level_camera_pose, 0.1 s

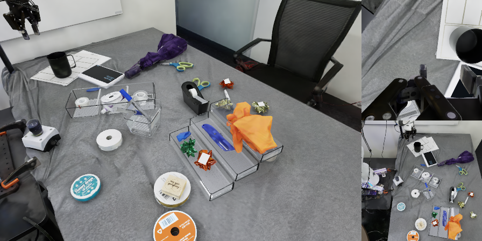R -596 333 911, -1 100 -3, 28 3 96, 52. Camera 572, -2 66 75, 100 3 0
R351583478499600497528503596052

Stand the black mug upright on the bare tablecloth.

R349591487499600499538501593046
